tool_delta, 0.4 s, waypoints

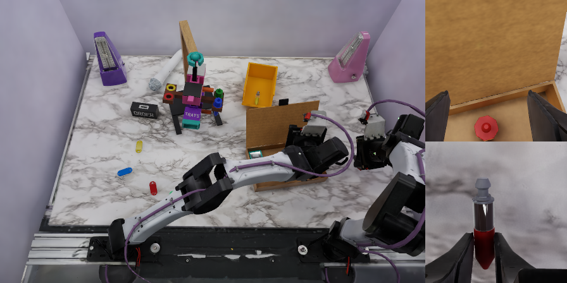R 475 868 429, -9 87 49, 98 0 19, 13. L 289 836 503, 9 34 93, 100 -4 -8, 54. Camera 936, 1 87 50, 100 -1 0

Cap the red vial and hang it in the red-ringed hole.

R500500500500500500487 L483495501504500505501
